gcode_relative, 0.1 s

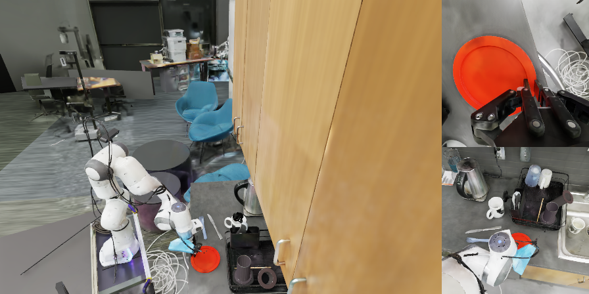R 319 -273 16, 13 -11 -99, -72 67 -17, 14. Camera 81 -1112 1205, 37 77 -51, 90 -43 0

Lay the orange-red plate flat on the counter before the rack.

G91 G1 X0.0 Y0.0 Z0.0 A0.0 B0.0 C0.0 S0.0
